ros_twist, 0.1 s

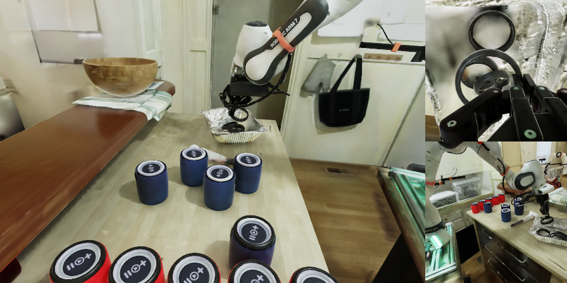R 691 -211 124, 25 -21 -95, 78 62 7, 6. Camera 372 624 440, 38 -80 -45, -89 -45 4

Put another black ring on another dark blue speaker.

twist: {linear: {x: -0.038, y: 0.063, z: 0.042}, angular: {x: 0.03, y: 0.10, z: 0.24}}
gripper: {position: 0.000}
